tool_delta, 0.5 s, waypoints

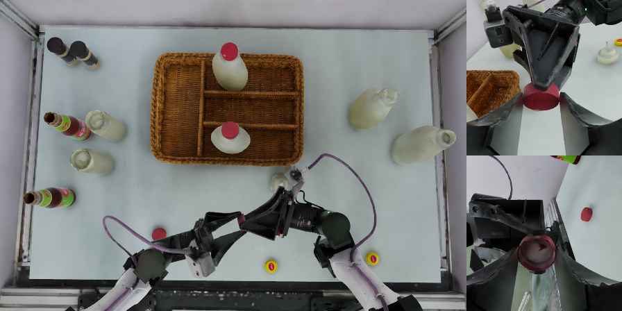R 30 841 -58, -98 0 22, 6 95 29, 37. L 12 837 -67, 96 -12 27, 29 27 -92, 37. Camera 1008, 0 99 11, 100 0 0

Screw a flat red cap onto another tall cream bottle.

R500500500500500500515 L501501500499500500489
